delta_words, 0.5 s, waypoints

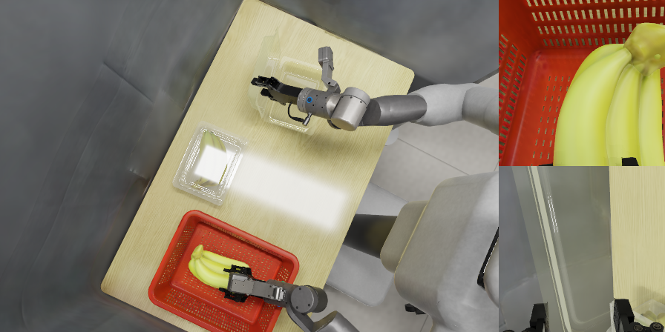R 35 898 308, -71 58 39, 51 81 -29, 42. L -57 1021 -193, -79 61 7, 21 17 96, 44. Camera 1104, 1 99 12, 100 -1 0

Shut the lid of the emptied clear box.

R right 59 down 2 near 23 tipaway 2 tipleft 4 open 1 L right 0 open 1
